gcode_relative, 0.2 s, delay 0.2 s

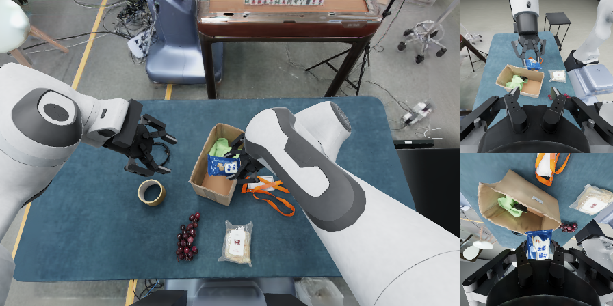R 475 -14 246, -5 63 -78, -97 -21 -11, 50. L 469 139 334, -5 -64 -77, -100 8 0, 70. Camera 250 -20 880, 39 1 -92, 3 -100 0

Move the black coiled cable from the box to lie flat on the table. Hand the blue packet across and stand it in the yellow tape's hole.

T1 G91 G1 X-4.0 Y13.2 Z-1.2 A1.1 B1.2 C-2.5 S49.9
T2 G91 G1 X-0.2 Y-1.3 Z0.9 A-0.1 B-0.1 C0.0 S69.8
